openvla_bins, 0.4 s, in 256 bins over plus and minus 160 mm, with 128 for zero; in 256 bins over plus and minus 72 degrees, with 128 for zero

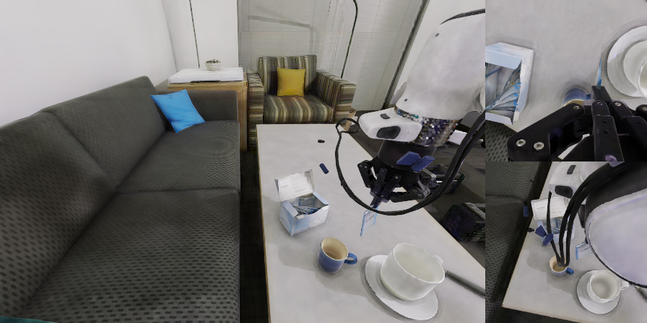R 306 93 443, 1 82 58, 55 48 -69, 1. Camera 511, -2 -84 -55

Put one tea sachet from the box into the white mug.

157 148 98 125 110 114 0
